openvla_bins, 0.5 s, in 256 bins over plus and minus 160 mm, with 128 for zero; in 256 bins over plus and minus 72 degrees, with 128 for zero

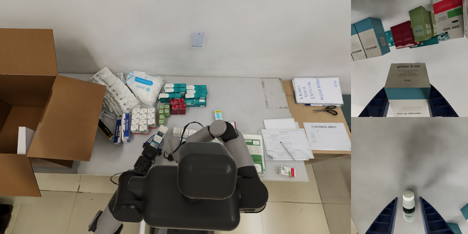R 92 268 1181, 26 36 90, -16 -90 40, 36. L -107 132 1124, 41 -76 51, -88 -48 0, 50. Camera 1218, -1 -41 -91

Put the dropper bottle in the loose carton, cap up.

129 131 135 128 128 128 75 128 128 128 128 128 128 106
